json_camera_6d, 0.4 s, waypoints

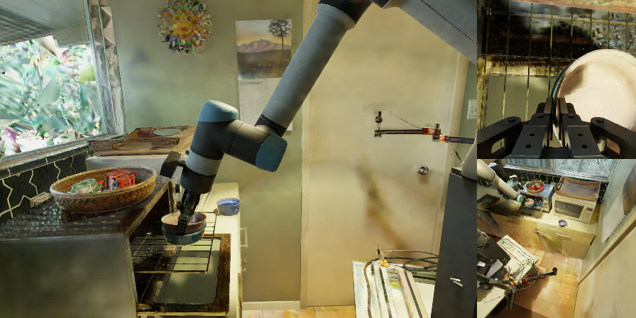R -136 158 647, -34 89 31, -3 -34 94, 4. Camera 496, -4 -98 -21
{"arm": {"position": [-0.136, 0.158, 0.647], "rotation": [-0.941, -0.306, -0.142, -0.033, -0.338, 0.941], "gripper": 0.004}}

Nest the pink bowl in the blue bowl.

{"arm": {"position": [-0.136, 0.161, 0.648], "rotation": [-0.941, -0.307, -0.144, -0.032, -0.343, 0.939], "gripper": 0.025}}
